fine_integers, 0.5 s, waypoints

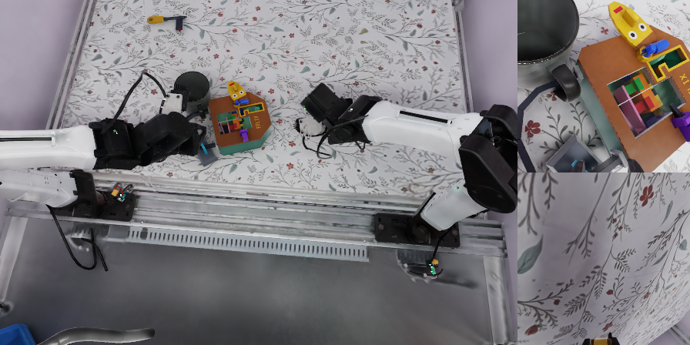R 268 -197 60, 57 -14 -81, 81 23 53, 11. L 179 147 110, 60 -37 -71, -19 -93 32, 26. Camera -154 -21 854, 31 2 -95, 8 -100 1
26791,-19744,6027,16265,19676,3572,1060,17920,14734,10975,25967,-1019,9353,2609

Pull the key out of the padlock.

26422,-20481,4718,15741,19641,2973,0,17918,14738,10972,25979,-1022,9359,2678
